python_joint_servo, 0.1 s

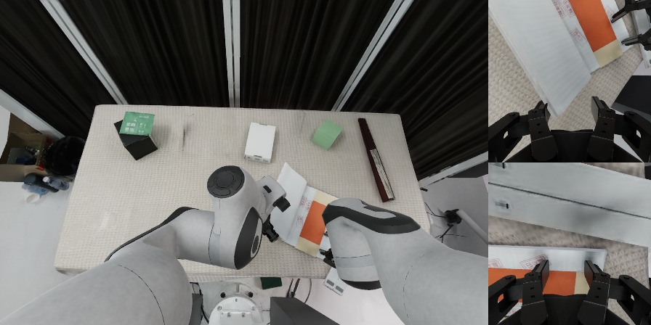R joints 26 4 -26 -166 77 164 -11, 301 -274 22, 11 24 -96, -94 34 -2, 45. L joints -7 2 -34 -148 -36 152 -4, 332 -74 114, -11 -31 -95, -75 -60 28, 50. Camera 234 -2 863, 36 0 -93, 4 -100 2
right.servo_j([0.448, 0.069, -0.453, -2.903, 1.346, 2.857, -0.191])
right.gripper.move(0.045)
left.servo_j([-0.121, 0.042, -0.589, -2.578, -0.628, 2.655, -0.065])
left.gripper.move(0.050)

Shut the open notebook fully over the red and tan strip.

right.servo_j([0.443, 0.082, -0.456, -2.905, 1.345, 2.849, -0.199])
left.servo_j([-0.137, 0.003, -0.606, -2.582, -0.654, 2.625, -0.153])
